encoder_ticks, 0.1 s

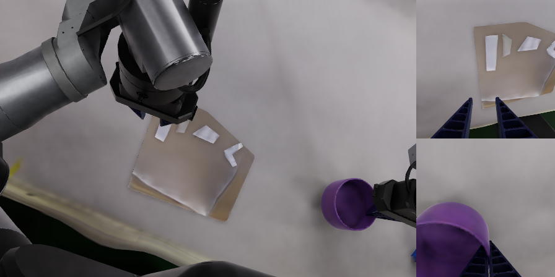R joints -20 -57 22 -113 -59 96 -50, 264 -310 57, -4 0 -100, -5 -100 0, 4. L joints -28 36 -21 -117 58 107 45, 280 136 96, -5 -24 -97, -7 -97 25, 30. Camera 87 248 840, 24 -26 -94, 28 -91 32
1820,1395,2298,765,1374,3145,1477,4,1732,2462,1810,720,2704,3263,2560,30

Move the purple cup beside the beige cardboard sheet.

1700,1458,2382,800,1387,3180,1543,0,1732,2462,1810,720,2704,3263,2560,30
